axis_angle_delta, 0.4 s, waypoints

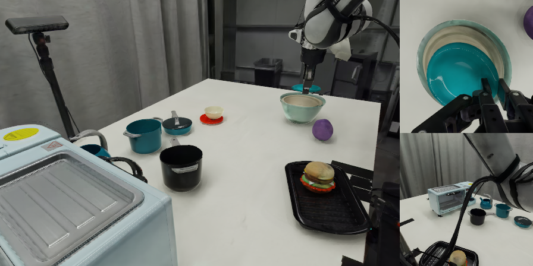R 471 -459 147, 6 -27 -96, -23 93 -28, 15. Camera 294 501 445, 49 -74 -45, -84 -54 -3

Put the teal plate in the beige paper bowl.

position: 0.9 -1.6 0.2; rotation: 0.92 0.13 0.36 1.3; gripper: 0.0
